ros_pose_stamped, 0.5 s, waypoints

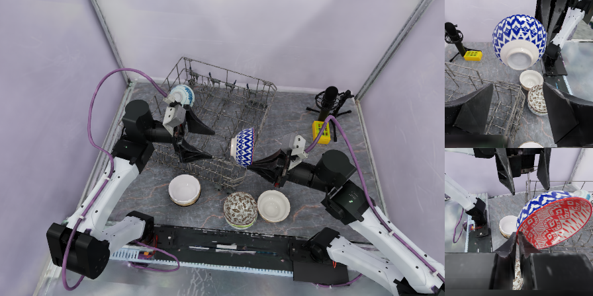R 145 -31 343, 24 97 -2, 97 -24 -1, 5. L 205 89 344, 1 -100 -1, -100 -1 2, 75. Camera -161 27 940, 51 4 -86, 9 -100 1
right_pose: {position: {x: 0.1453, y: -0.0314, z: 0.3434}, orientation: {x: -0.565, y: -0.435, z: -0.549, w: 0.435}}
right_gripper: {position: 0.0045}
left_pose: {position: {x: 0.2048, y: 0.0887, z: 0.3438}, orientation: {x: 0.510, y: -0.495, z: 0.497, w: 0.498}}
left_gripper: {position: 0.0753}

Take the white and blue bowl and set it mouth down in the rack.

right_pose: {position: {x: 0.1447, y: -0.0321, z: 0.3423}, orientation: {x: -0.566, y: -0.435, z: -0.548, w: 0.435}}
right_gripper: {position: 0.0000}
left_pose: {position: {x: 0.2014, y: 0.0368, z: 0.3436}, orientation: {x: 0.506, y: -0.494, z: 0.498, w: 0.501}}
left_gripper: {position: 0.0758}
